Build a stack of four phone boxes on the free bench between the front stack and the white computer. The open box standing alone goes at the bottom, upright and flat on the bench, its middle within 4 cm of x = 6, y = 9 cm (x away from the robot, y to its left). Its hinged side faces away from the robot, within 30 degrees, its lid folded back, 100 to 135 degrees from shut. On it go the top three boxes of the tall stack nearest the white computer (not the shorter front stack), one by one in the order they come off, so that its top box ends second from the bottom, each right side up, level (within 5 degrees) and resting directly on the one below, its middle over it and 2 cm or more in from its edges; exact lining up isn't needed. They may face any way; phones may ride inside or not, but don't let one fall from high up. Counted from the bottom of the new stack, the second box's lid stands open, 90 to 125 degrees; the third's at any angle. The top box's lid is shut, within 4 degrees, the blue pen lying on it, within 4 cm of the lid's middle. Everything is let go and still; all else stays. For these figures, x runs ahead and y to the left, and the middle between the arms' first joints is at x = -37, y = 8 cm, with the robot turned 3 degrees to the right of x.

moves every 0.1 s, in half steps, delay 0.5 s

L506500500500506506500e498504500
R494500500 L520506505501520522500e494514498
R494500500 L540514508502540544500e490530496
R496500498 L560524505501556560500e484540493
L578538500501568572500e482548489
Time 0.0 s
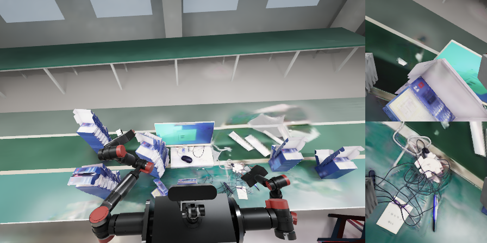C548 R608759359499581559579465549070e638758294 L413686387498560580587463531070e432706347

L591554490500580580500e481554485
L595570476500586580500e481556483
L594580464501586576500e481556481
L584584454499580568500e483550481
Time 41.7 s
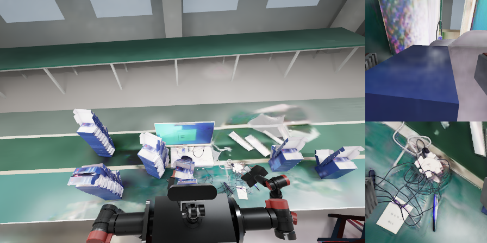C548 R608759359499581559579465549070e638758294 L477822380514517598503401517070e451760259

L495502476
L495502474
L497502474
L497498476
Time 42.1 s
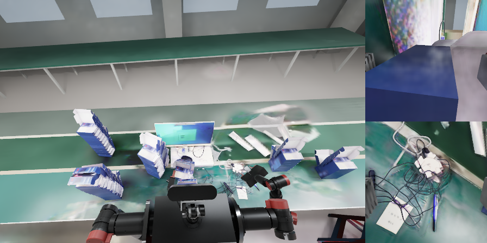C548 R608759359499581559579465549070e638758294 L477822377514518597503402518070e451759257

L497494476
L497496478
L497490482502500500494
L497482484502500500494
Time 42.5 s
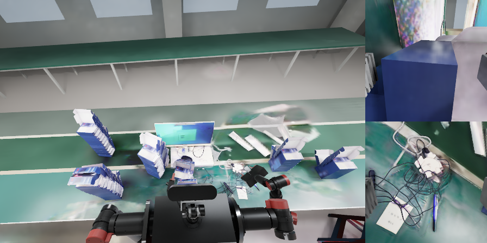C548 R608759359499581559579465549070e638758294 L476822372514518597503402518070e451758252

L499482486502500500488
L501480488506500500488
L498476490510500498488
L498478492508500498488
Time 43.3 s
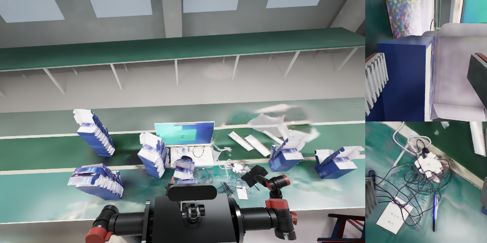C548 R608759359499581559579465549070e638758294 L475815365514512598502401512051e450756244

L500500498500500500488
L500500500500500500488
L500500502500500500488
L500500500500500500489
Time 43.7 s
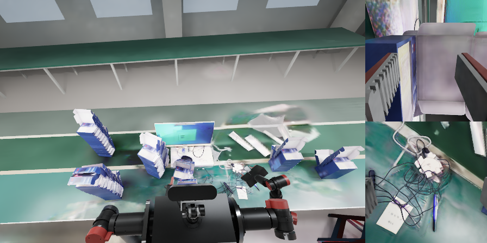C548 R608759359499581559579465549070e638758294 L475810363515506599501400506034e450756243

L500500500500500500491
L500502500500500500493
L500500500500500500495
hold
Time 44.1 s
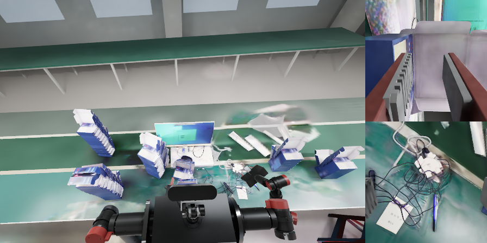C548 R608759359499581559579465549070e638758294 L475810363515505599501400505016e450756242

hold
hold
L496496502e496500498
L486482505504502500500e490502494
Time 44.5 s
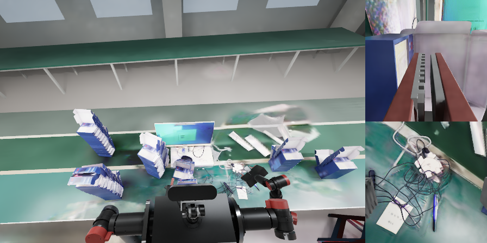C548 R608759359499581559579465549070e638758294 L475810363515506599501400505000e450756242

L471464511510504498500e484502489
L459448512512506497500e479504485
L451432512514508497500e471502479
L450420510516510497500e467502476
L450410506516512497500e463502474
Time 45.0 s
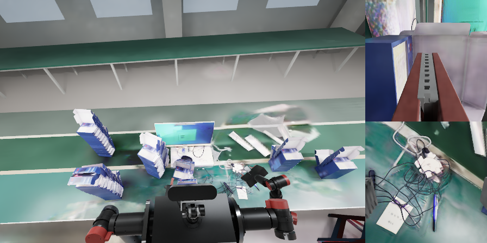C548 R608759359499581559579465549070e638758294 L473808364515504599500400504000e448756241

L452402502516512499500e461500472
L456398498514512499500e459500472
L462396492512514499500e459498474
L468400489512514501500e461498476
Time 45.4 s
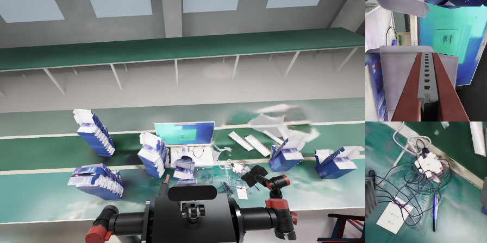C548 R608759359499581559579465549070e638758294 L463793367520492598496400493000e443757237

L475406487510512500500e465496480
L481414485508510500500e469496481
L487428485506508500500e473496485
L491448488506508500500e480498491
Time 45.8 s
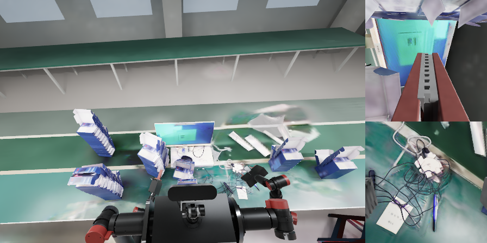C548 R608759359499581559579465549070e638758294 L453771366529481594492402483000e435757232

L494472492e488498495
L498490498e496498498
hold
hold
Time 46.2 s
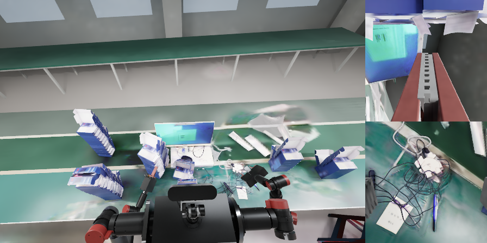C548 R608759359499581559579465549070e638758294 L448751363537475590490403477000e428756228

hold
hold
L503500512
L507500522
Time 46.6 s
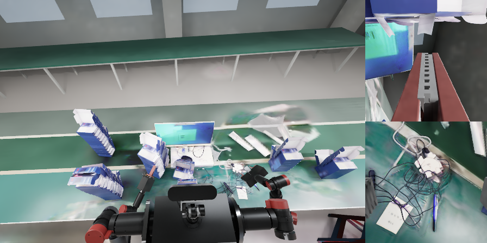C548 R608759359499581559579465549070e638758294 L448748362539474588490404475000e426756227

L507498524
L507498524
L509498526
L507498524
L507498524
L507500526
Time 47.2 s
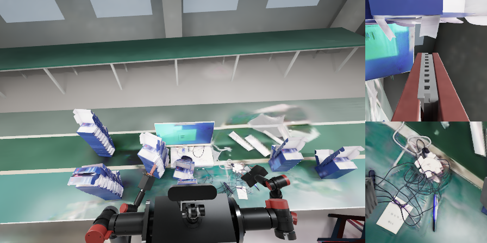C548 R608759359499581559579465549070e638758294 L449748366538474589490403476000e426757230

L507498524
L499498524
L493500524
L495500520
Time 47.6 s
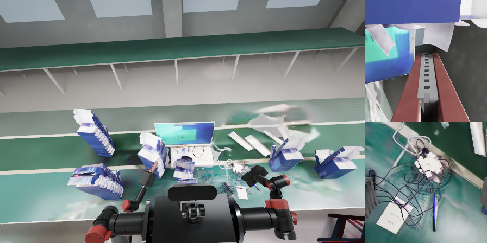C548 R608759359499581559579465549070e638758294 L450748371538474589490403476000e424760235

L489498516
L481498515
L479500513
L479500511
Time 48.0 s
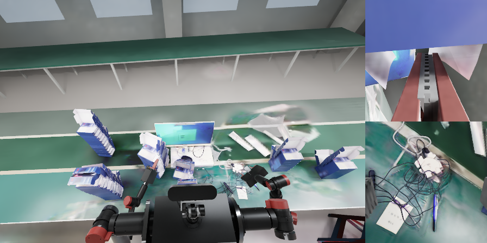C548 R608759359499581559579465549070e638758294 L450748376539474588490404476000e423762239

L479500511
L479500511
L484500495
L491500478
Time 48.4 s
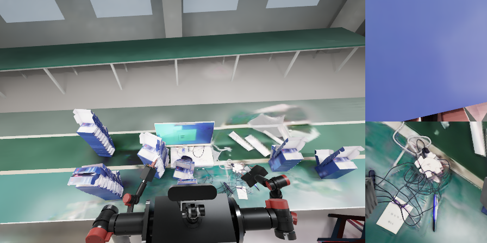C548 R608759359499581559579465549070e638758294 L447748380539474588490403476000e420764243

L495502476
L493502478
L489502475
L489504477
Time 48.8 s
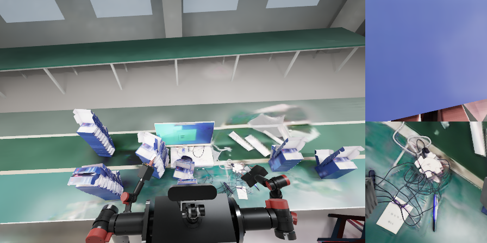C548 R608759359499581559579465549070e638758294 L443747381539474588490404475000e418764243

L489504477
L487504477
L487504479
L485504479498500498500
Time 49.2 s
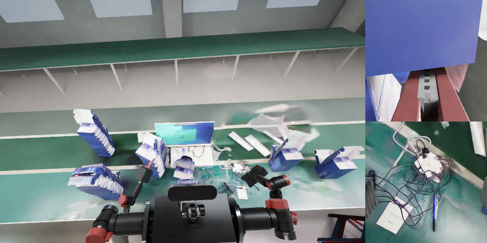C548 R608759359499581559579465549070e638758294 L441748376539474588491403476000e418763239

L483504479
L487504485
L484506497498500502500
L478508503
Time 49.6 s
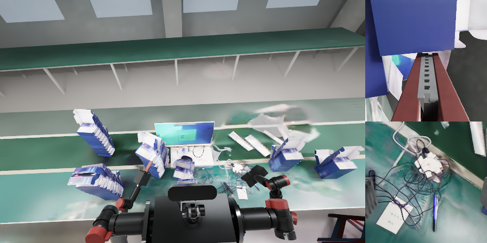C548 R608759359499581559579465549070e638758294 L439749371539474588490403476000e419761235

L482506503498500502500
L482506505496500502500
L478508509
L479508511496500502500
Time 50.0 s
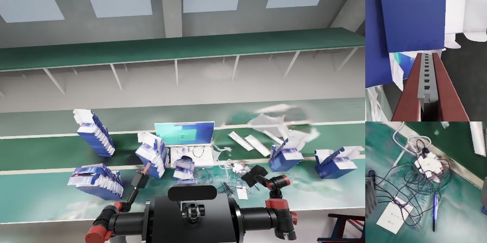C548 R608759359499581559579465549070e638758294 L435750368539475589490403477000e418760233

L479506511
L477506511496502502500
L478508509
L478508509498500504540
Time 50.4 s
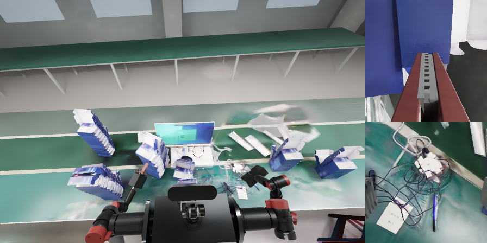C548 R608759359499581559579465549070e638758294 L431751369539477589491403479000e414760233

L477506511496498504540
L477506511494498502540
L478506509494500502540
L478508509494498504532
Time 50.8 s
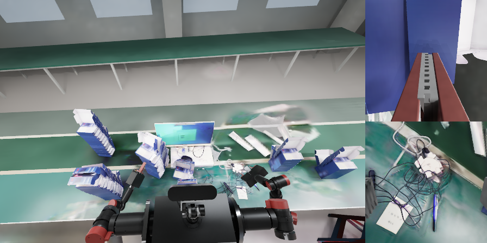C548 R608759359499581559579465549070e638758294 L426753371540481590492402482000e408760235

L480508509494496504520
L478506509494498504508
L475508511494498504500
L477508511494496504500
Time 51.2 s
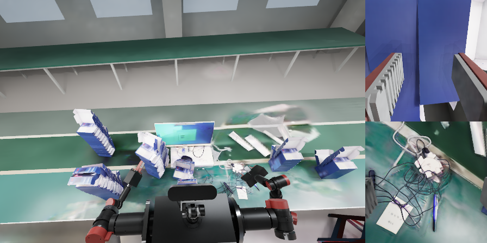C548 R608759359499581559579465549070e638758294 L421755374539485591493401487046e402760236

L478506509494496504500
L480506509494498504500
L480506509494498502500
L488504503
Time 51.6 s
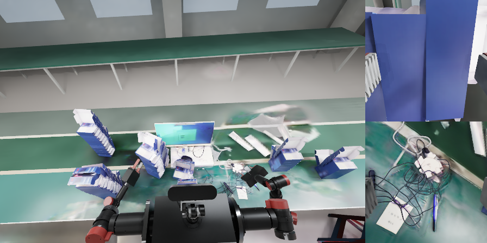C548 R608759359499581559579465549070e638758294 L416756376537490592496400491066e395758237

L490502506498498502500
L486502507496498502500
L484500507496498502500
L488500505
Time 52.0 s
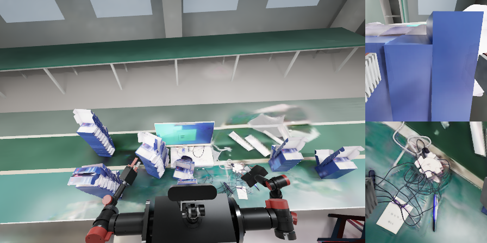C548 R608759359499581559579465549070e638758294 L411757378535495594498400495066e388757238

L494490504498500502500
L496476506e432466509
L498484504
L500486502
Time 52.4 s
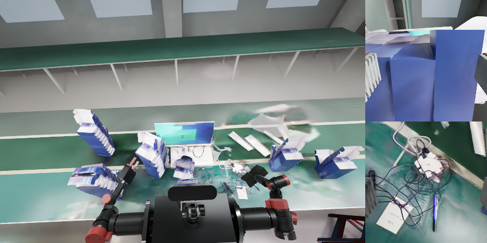C548 R608759359499581559579465549070e638758294 L408757380534498594499400498066e382754239

L502476502
L502474502
L500488500e468476509
Le486488503
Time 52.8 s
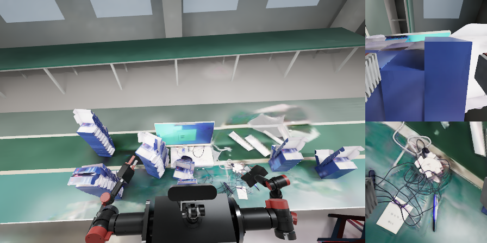C548 R608759359499581559579465549070e638758294 L407754381533498594500400498066e373750240

hold
hold
hold
hold
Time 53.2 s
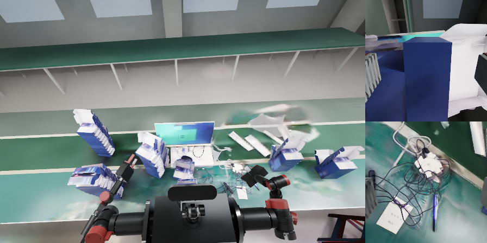C548 R608759359499581559579465549070e638758294 L407750381534498594501400498066e367746241

L503502512498498502500e485494517
L505504524e479494531
L507502524500498500500
L507500524500498500494
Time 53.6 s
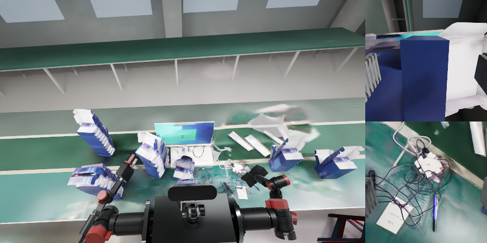C548 R608759359499581559579465549070e638758294 L407750381534498594499400499066e365745243

L507500524500498500494
L505498522500500502493
L505498520500500500495
L505498520
L507498520
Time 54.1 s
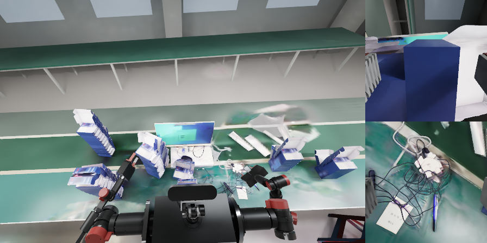C548 R608759359499581559579465549070e638758294 L408751385532500595500400500063e362744248

L507498520
L507498520
L507498520
L505498520
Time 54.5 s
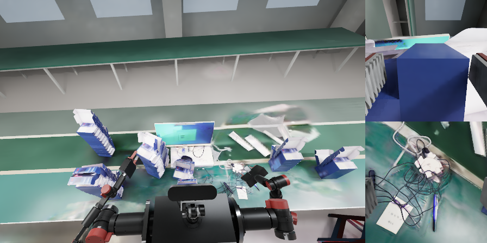C548 R608759359499581559579465549070e638758294 L410751390532500595500400500057e360745254

L503498512500500502494
L502498504500500500494
L500500500500500500488
L498500500500500500488
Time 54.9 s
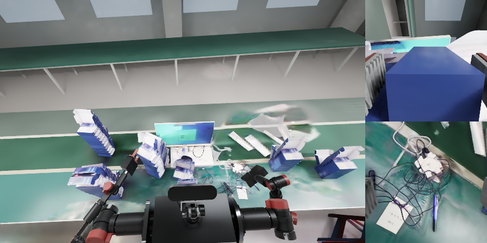C548 R608759359499581559579465549070e638758294 L411751394532500595500400500057e359745258

L500500500500500500488
L500500500500500500488
L500500500500500500488
L500500500500500500494
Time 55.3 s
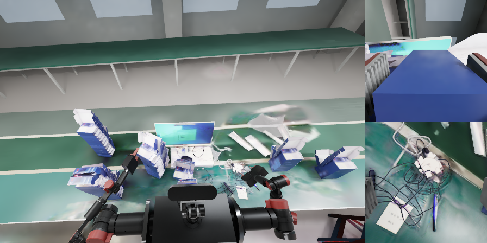C548 R608759359499581559579465549070e638758294 L412751396532500595501400500047e359745261

L500500500500500500494
L500500500500500500494
L500500500500500500504
hold
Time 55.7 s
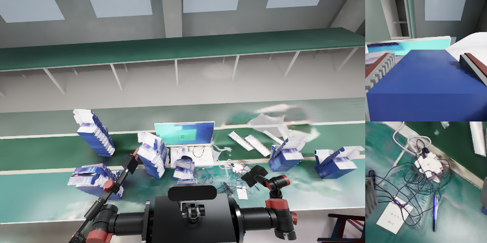C548 R608759359499581559579465549070e638758294 L412750396532500595501400500041e359745261

hold
L498494500
L498486498
L496482494
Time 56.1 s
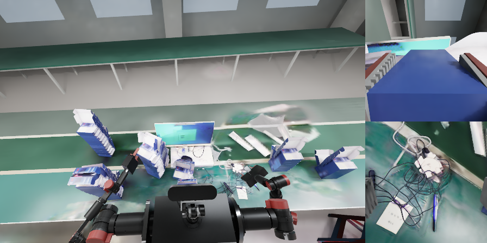C548 R608759359499581559579465549070e638758294 L412750396532500595501400500041e358744261

L494480490
L495480486
L493480486
L494486490
L494484490
L495480486
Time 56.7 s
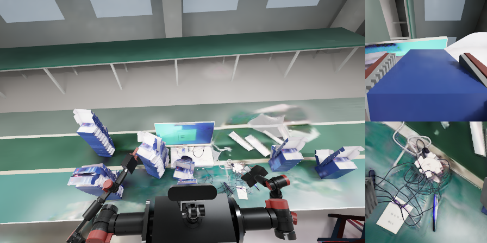C548 R608759359499581559579465549070e638758294 L411747395532500595501400500041e356742261

L496486490
L498496496
hold
hold
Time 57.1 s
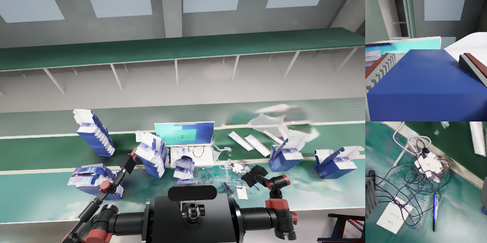C548 R608759359499581559579465549070e638758294 L409743392532500595501400500041e353738259

hold
L516500493500502500500e504504498
L553500476500508500500e508510496
L594496456500516498500e512516497
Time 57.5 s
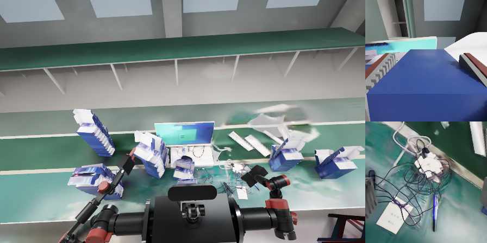C548 R608759359499581559579465549070e638758294 L409741391532500595501400500041e352736258

L617488443500520498500e516520497
L615480437500520496500e518522497
L593476444500516494500e516518497
L556482464502510498500e510512498
L521492487e504504498
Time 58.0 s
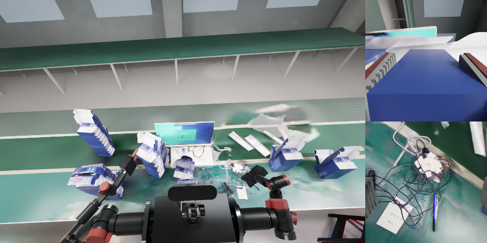C548 R608759359499581559579465549070e638758294 L420741386537500593502400499041e353738258

L504498498
hold
hold
hold
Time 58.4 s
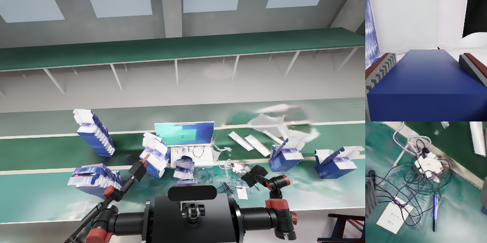C548 R608759359499581559579465549070e638758294 L440737375548499588500400498041e356741257

L502502498e504504496
L508508492498498498500e519516487
L515516487498496496500e537530472
L523520481500494494500e558542459
L529520479500492494500e576548447
L531516477500490492500e595548440
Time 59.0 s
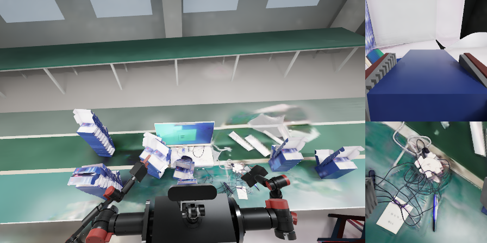C548 R608759359499581559579465549070e638758294 L440737374549499587501400498041e358743256

L533510477498486490500e609542435
L533506481498484492500e621534435
L529498485500482492500e629522438
L523492489500482494500e631510444
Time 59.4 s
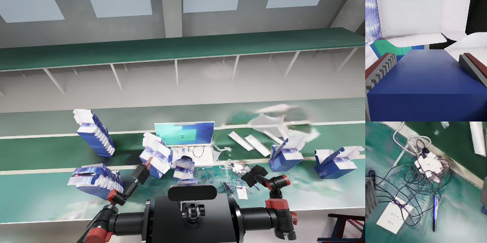C548 R608759359499581559579465549070e638758294 L445741371544497590499400498041e370750248

L514486495500480496500e626498452
L506484500500480494500e618490463
L500484504500482498500e605484473
L498484504498484496500e587484482
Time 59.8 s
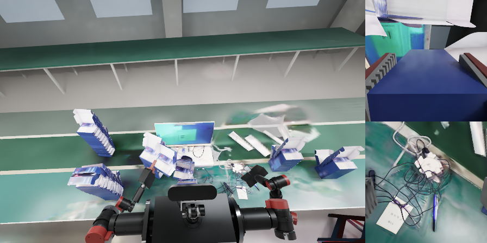C548 R608759359499581559579465549070e638758294 L452742367534495594493400498041e394757235

L496488504500488498500e563484489
L496494502500492500500e536490494
Le514496499
hold
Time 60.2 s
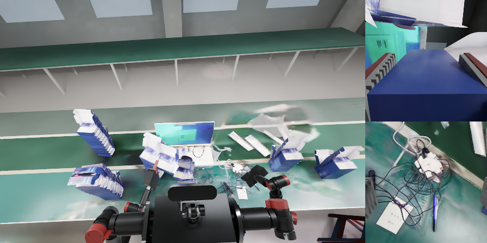C548 R608759359499581559579465549070e638758294 L454739366520494598493400496041e418757227

hold
hold
hold
L502504504e500502504
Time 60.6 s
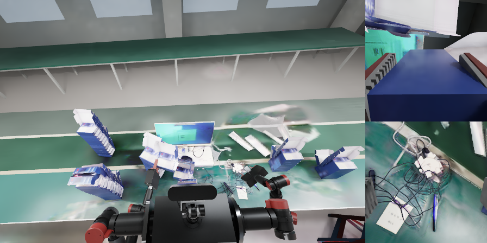C548 R608759359499581559579465549070e638758294 L453737366514495599492400496041e428755225

L510520510502500504500e504504508
L517538517502500508500e511506513
L523556525502500508500e517508521
L527574529502500510500e521510527
L527586531500500510500e525510531
L525596531500500508500e526512535
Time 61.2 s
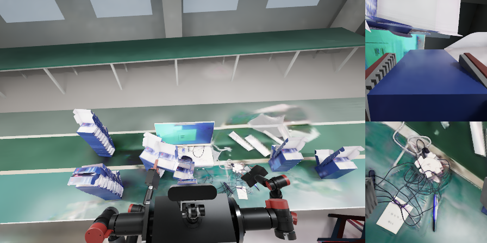C548 R608759359499581559579465549070e638758294 L454739367514494599492400495041e429755226

L521600529500498506500e528510537
L517602523498496504500e530508537
L515600517e530506537
L513594513496496500500e528506537
